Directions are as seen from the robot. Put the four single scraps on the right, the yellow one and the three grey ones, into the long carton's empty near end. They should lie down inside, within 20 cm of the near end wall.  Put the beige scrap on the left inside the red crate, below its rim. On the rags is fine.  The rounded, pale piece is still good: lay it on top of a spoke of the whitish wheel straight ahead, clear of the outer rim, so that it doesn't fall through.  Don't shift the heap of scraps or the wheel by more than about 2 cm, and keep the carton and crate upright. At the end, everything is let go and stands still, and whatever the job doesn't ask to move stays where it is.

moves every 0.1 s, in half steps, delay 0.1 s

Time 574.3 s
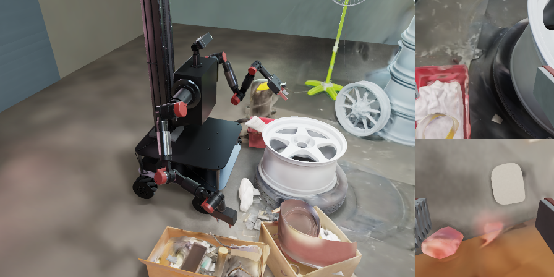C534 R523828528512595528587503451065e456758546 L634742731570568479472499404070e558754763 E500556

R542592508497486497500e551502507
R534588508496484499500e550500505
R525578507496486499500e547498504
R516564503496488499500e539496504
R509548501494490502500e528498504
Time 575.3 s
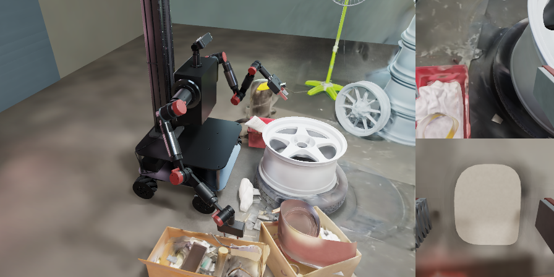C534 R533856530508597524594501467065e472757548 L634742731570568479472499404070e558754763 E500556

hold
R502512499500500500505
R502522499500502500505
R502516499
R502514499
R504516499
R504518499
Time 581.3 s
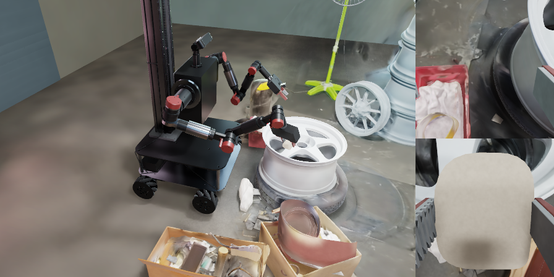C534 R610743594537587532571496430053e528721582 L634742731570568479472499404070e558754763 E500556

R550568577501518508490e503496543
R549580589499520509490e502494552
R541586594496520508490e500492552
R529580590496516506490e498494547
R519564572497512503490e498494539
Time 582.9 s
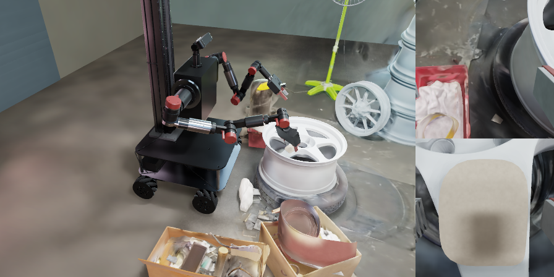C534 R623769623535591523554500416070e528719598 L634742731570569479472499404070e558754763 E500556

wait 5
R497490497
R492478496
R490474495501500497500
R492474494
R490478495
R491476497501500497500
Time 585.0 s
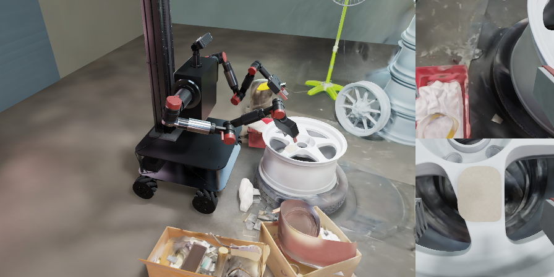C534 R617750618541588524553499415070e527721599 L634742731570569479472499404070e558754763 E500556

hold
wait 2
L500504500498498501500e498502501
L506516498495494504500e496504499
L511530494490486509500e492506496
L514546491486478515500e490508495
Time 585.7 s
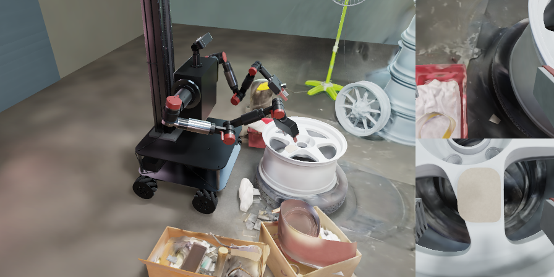C534 R617750618541588524553499415070e527721600 L635744730569569479475496403070e557755763 E500556

L516560491482474516500e486510494
L517572488479470519500e479514494
L515586489478466522500e479514492
L513596489478462522500e476514491
L508604491479458521500e474514490
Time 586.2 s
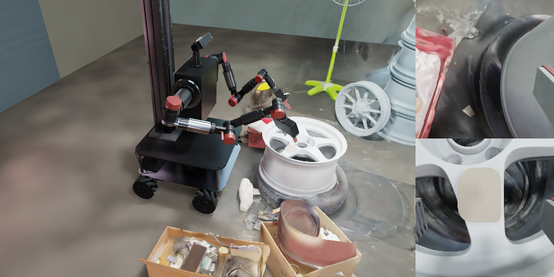C534 R617750618541588524553499415070e527721600 L639762727561578484506475403070e553757761 E500556

L501608491480458523500e474514490
L495614491480458523500e474514491
L491614492481458521500e474512491
L484612497485458519500e474512491
L480604498487462517500e476510491
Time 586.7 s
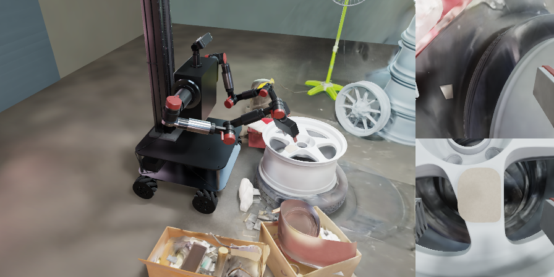C534 R617750618541588524553499415070e527721600 L639792725549587491549464421070e546761759 E500556

L478594497488466516500e479510492
L477584499490470514500e481508493
L479568498493476511500e484506495
L481550500496482508500e489504497
L489528499497490503500e493504498
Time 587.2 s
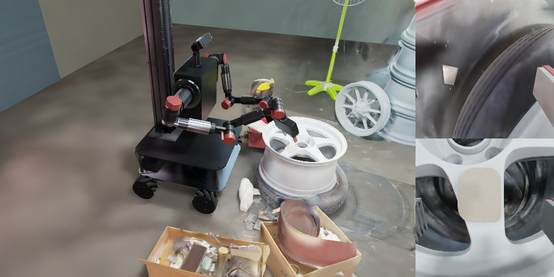C534 R617750618541588524553499415070e527721600 L633813725540592495574465442070e542763757 E500556

L496512501e496502499
hold
hold
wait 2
L502504499499498503500e506498498
L505516496495490504500e511496494
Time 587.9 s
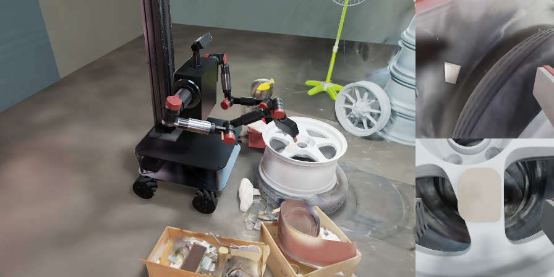C534 R617750618541588524553499415070e527721600 L632816725539592495575465444070e540763757 E500556

L510532491492480507500e514494491
L513546488488474510500e522490489
L515556487485466511500e527488487
L510566486481458514500e529484485
L506570486480452517500e534482483
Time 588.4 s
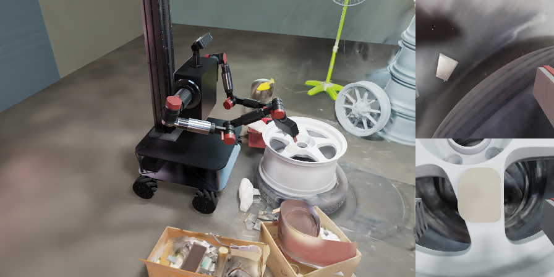C534 R617750618541588524553499415070e527721600 L634828723531595495590468469070e545761755 E500556

L503570484481450519500e536478482
L497570484481448519500e536478480
L491566486481444519500e534478481
L484560488483446518500e531478484
L482552489485450518500e529478485
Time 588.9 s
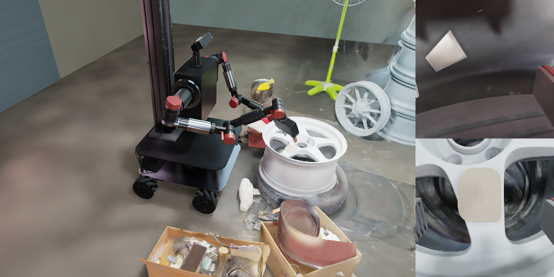C534 R617750618541588524553499415070e527721600 L632847720518598490596484522070e554755750 E500556

L480544490488456516500e529478485
L482534491490462514500e524480488
L487524494493472511500e518486492
L492514496495484506500e511490494
Le503498497
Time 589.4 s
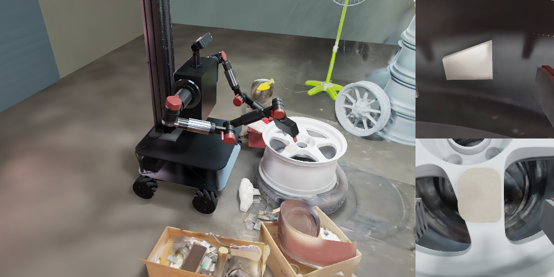C534 R617750618541588524553499415070e527721600 L627857718510599486584500554070e560751747 E500556

hold
hold
hold
hold
L501506497502500499482
L500514494502502499482
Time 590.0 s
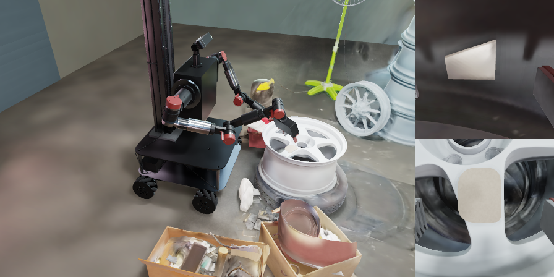C534 R617750618541588524553499415070e527721600 L627858718509598485583500556067e560750747 E500556

L501516491500504500490
L501516491
L503512491
L502508493
L505508494e525478486
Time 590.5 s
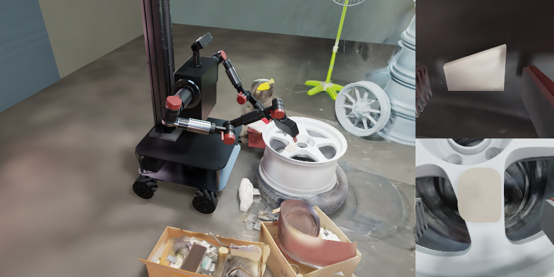C534 R617750618541588524553499415070e527721600 L627862716509599486584500555054e566744743 E500556

L503512497e516494491
L504508499
L500508500
L500508500
L500508500
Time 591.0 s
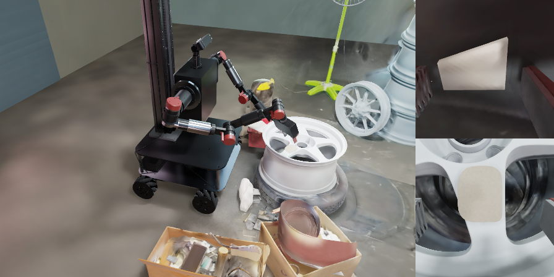C534 R617751618541588524553499415070e527722600 L628864715510598485584500554054e569743742 E500556

L500506500
L500502500501502502466
L500502500501502502466
L498502501500500500475
L501500502500500500487
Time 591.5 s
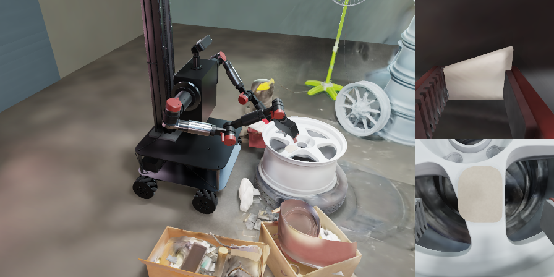C534 R617751618541588524553499416070e528723599 L627865716509599486584500554032e569744742 E500556

L500500500500500500489
L500498500500500500489
L500500500500500500489
L500492500
L500486500
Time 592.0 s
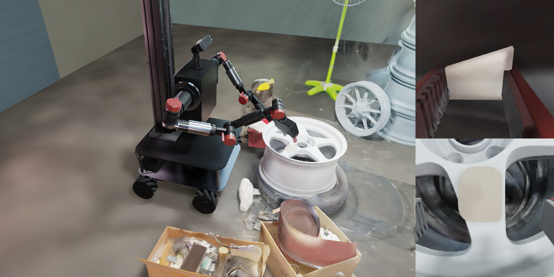C534 R617750618541588524553499416070e528722599 L627865716509599485584500554031e570742741 E500556

L500478500
L501472497e556408459
L509472489e532444475
L507488496
hold
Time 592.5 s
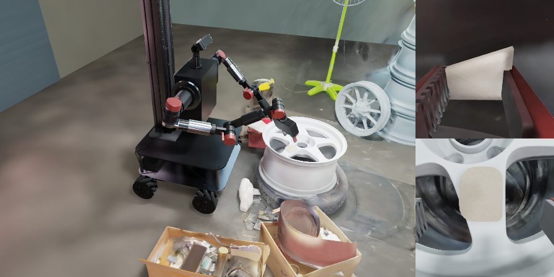C534 R617750618540588525553499416070e528722599 L628860716510598485584500554031e576731737 E500556

hold
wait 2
L504498499e501500502
L515488501500506500490e501504508
L526476502500512500490e501506516
L535464506501516502490e502512525
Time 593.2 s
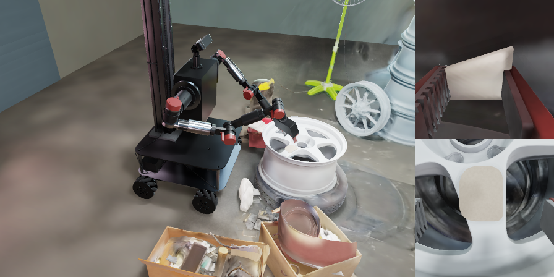C534 R617750619540588525553499416070e528722600 L630858715509598485586500551031e577732738 E500556

L542452506499520503490e501516531
L535444506497524503490e503514535
L528438510499526503490e501512535
L523434507499528503490e502514539
L509438508499530503490e501512537
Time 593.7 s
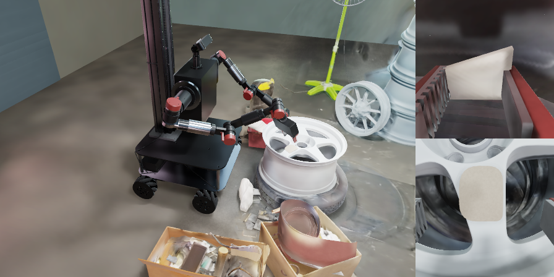C534 R617750618540588525553499415070e528722599 L640843717504598482595502531031e576735745 E500556

L503444510499526503490e497514530
L499458509501520502490e498508521
L500474506500512500490e498504513
L499492503e497502505
hold
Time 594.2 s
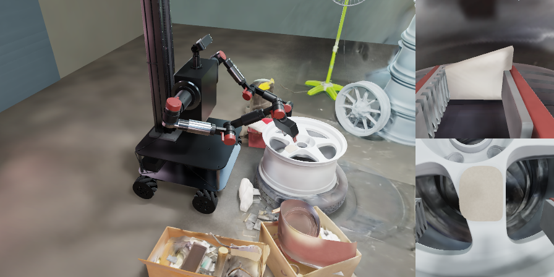C534 R617750618540588525553499415070e528722599 L640832718499598481599503513031e577738752 E500556

hold
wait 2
L528470523505506494490e510488505
L587402575515520481490e525468519
L623346616524528471490e534454529
L597364601521520479490e529458524
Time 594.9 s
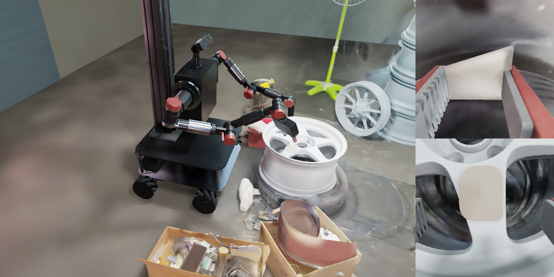C534 R617750618540588525553499415070e528722599 L651820728506599488600494502031e578735754 E500556

L542438545510508491490e514476510
L509486508
hold
hold
hold
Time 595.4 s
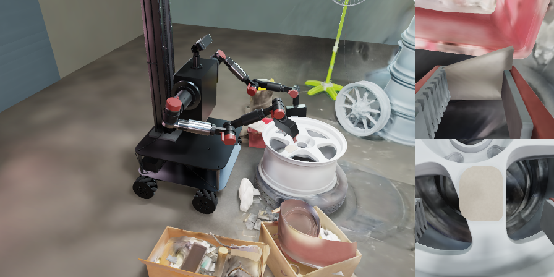C534 R617750618540588525553499415070e528722599 L660807737513599495599487495031e581731757 E500556

L500532525e495506504
L490606581504496499490e483526514
L469658621508496498490e472542524
L461632601508500499490e475536521
L479558545e490512509
L498508507
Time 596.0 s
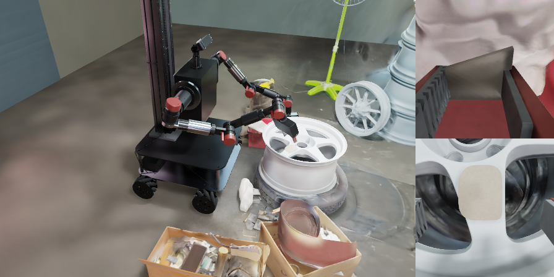C534 R617750618540588525553499415070e527722599 L655833757513599499599487496031e577738761 E500556

hold
hold
hold
hold
L500500500500500500520
L500500500500500500520
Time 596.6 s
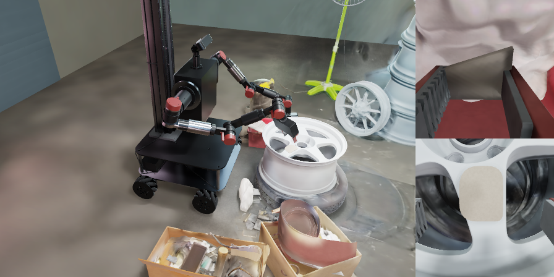C534 R617750619540588525553499416070e528722599 L655834758514599499599486496034e577738761 E500556

L500500500500500500513
hold
hold
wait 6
L500494500e501498502
L504476499e499502503
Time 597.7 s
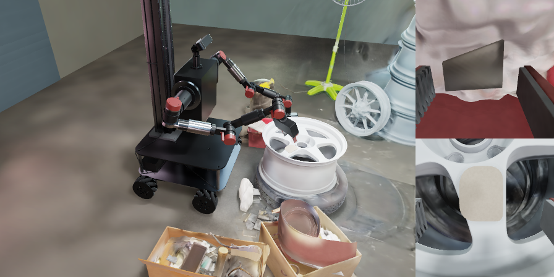C534 R617750619540588525553499416070e528722600 L655833757514599499599486496050e576738761 E500556

L505454496e496506508
L503436497e493508511
L497426499e491512511
L491420499e491512511
L484422501e489512512
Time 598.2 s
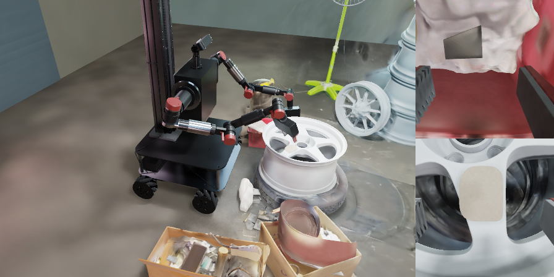C534 R617750618540588525553499416070e528722599 L656817756515599499599485495050e575740763 E500556

L480432504e490510509
L481446506e492508507
L487468504e495504506
L494490502e499502503
hold
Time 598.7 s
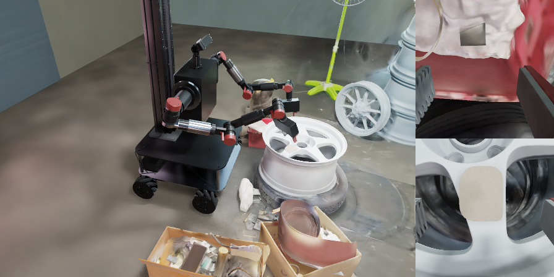C534 R617750618540588525553499416070e528722599 L653803757515599499599485495050e573743765 E500556

hold
hold
hold
hold
hold
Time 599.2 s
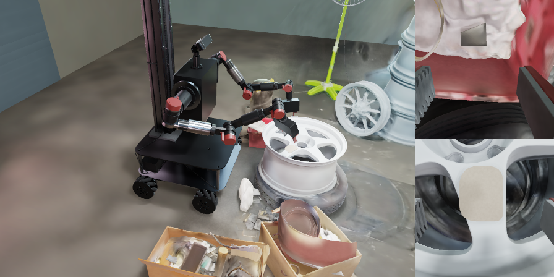C534 R617750618540588525553499416070e528722599 L653803757515599499599485495050e573743765 E500556

hold
hold
hold
hold
hold
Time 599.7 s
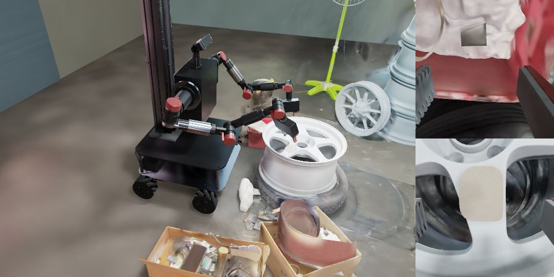C534 R617750618540588525553499416070e528722599 L653803757515599499599485495050e573743765 E500556

hold
hold
hold
hold
hold
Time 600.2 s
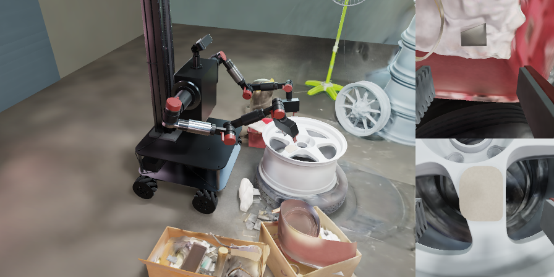C534 R617750618540588525553499416070e528722599 L653803757515599499599485495050e573743765 E500556

done
